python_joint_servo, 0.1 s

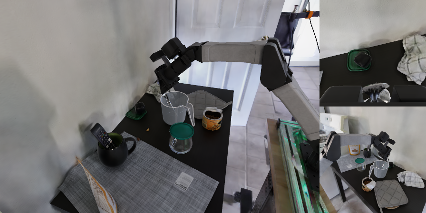R joints -10 136 128 -38 2 3, 592 -105 145, 68 -16 -71, -23 -97 0, 9. Camera 317 551 558, 34 -75 -57, -92 -39 -3
arm.servo_j([-0.167, 2.379, 2.238, -0.655, 0.042, 0.045])
arm.gripper.move(0.009)

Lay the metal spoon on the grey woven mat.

arm.servo_j([-0.162, 2.365, 2.315, -0.779, 0.056, 0.027])
arm.gripper.move(0.003)
